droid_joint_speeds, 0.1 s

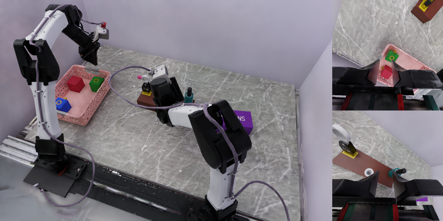R joints 48 103 58 20 34 -13, 392 -24 129, 92 18 -35, 33 -84 44, 45. L joints 15 126 126 -80 31 70, 449 368 161, 29 -46 -84, -85 -53 0, 39. Camera -211 -204 799, 59 21 -78, 33 -95 -1

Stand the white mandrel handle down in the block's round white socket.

[-0.62, -0.45, -0.25, -0.22, -0.62, 0.56, 0.49, 0.00, 0.00, 0.00, 0.00, 0.00, 0.00, 0.55]
